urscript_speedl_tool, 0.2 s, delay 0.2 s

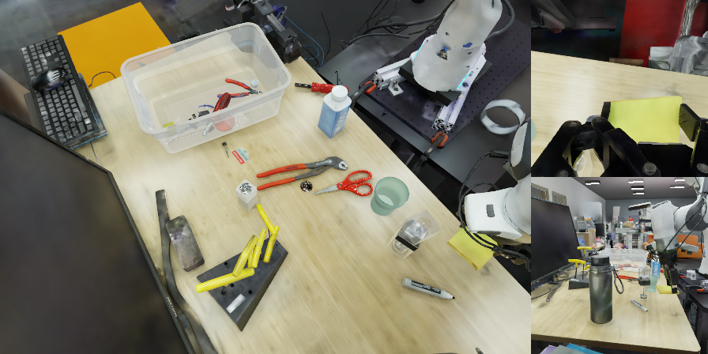R 442 702 224, 17 98 12, 63 -2 -78, 75. Camera 786, -2 88 47, 100 2 0

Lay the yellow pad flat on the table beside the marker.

speedl(in_tool([-0.006, -0.017, 0.067, 0.05, -0.01, 0.01]), a=5)
rq_move(155)
